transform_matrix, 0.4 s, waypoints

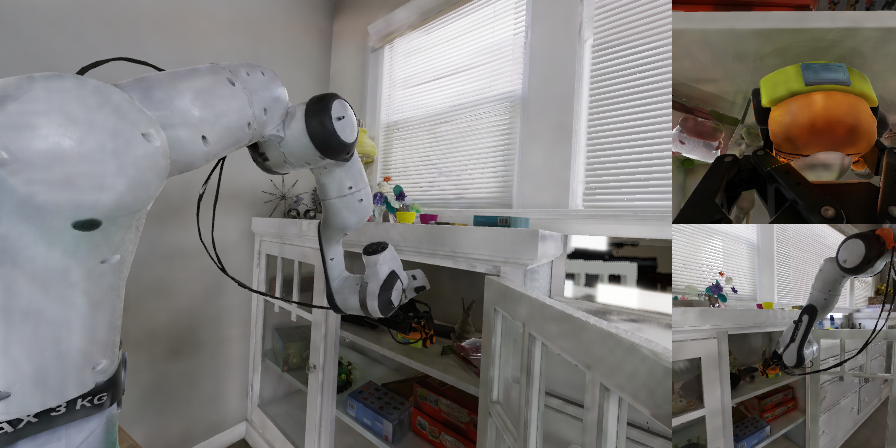R 777 -110 70, 65 -14 -74, 21 98 0, 72. Camera -65 -345 373, 84 55 0, 54 -84 6
matrix: -0.728 0.210 0.653 0.777 0.153 0.978 -0.143 -0.110 -0.668 -0.004 -0.744 0.070; gripper: 0.072

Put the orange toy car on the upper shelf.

matrix: -0.707 0.194 0.680 0.830 0.136 0.981 -0.138 -0.124 -0.694 -0.005 -0.720 0.040; gripper: 0.031
